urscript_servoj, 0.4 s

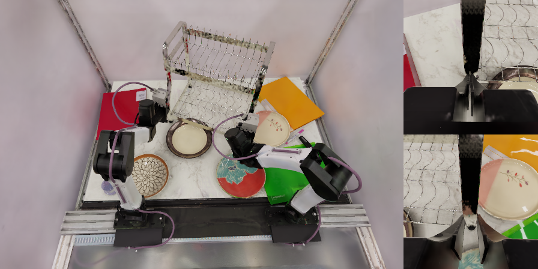R joints 45 90 42 9 59 34, 338 -142 121, 90 -29 -33, -31 -95 -1, 20. L joints -7 102 51 29 13 5, 478 215 111, 87 -32 -38, -35 -94 0, 0. Camera -185 47 970, 52 0 -85, -2 -100 -1
servoj([0.7895, 1.5659, 0.7371, 0.1576, 1.0280, 0.5891]) # right
rq_move(193) # right
servoj([-0.1206, 1.7836, 0.8834, 0.5143, 0.2233, 0.0951]) # left
rq_move(255) # left

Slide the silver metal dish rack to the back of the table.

servoj([0.7890, 1.5685, 0.7399, 0.1351, 1.0180, 0.5890]) # right
rq_move(255) # right
servoj([-0.1210, 1.7816, 0.8831, 0.5253, 0.2302, 0.0968]) # left
